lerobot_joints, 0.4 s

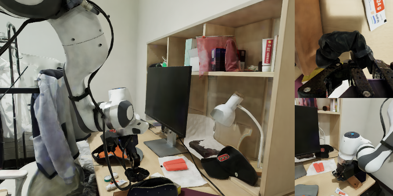R joints -17 30 24 -126 -47 160 58, 574 104 76, 21 -4 -98, 17 99 -1, 21. Camera 234 -495 472, 54 83 -14, 84 -55 2
{"j1.pos": -17.0, "j2.pos": 29.9, "j3.pos": 24.5, "j4.pos": -125.8, "j5.pos": -47.3, "j6.pos": 159.9, "j7.pos": 58.0, "grip.pos": 25}

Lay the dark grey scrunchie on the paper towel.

{"j1.pos": -19.8, "j2.pos": 32.8, "j3.pos": 27.3, "j4.pos": -119.9, "j5.pos": -43.3, "j6.pos": 156.3, "j7.pos": 48.8, "grip.pos": 0}
